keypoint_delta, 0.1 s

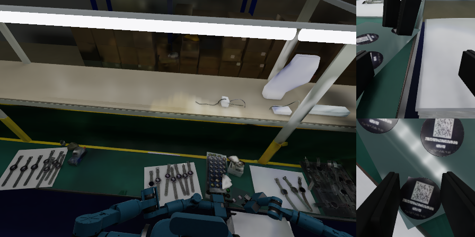R 507 1251 407, -22 94 25, 74 0 67, 32. L 414 1256 380, 96 27 1, 0 0 -100, 72. Camera 1272, 2 71 70, 100 -3 0

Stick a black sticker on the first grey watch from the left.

R503485501506500508493500497 L500500500500500500500500500
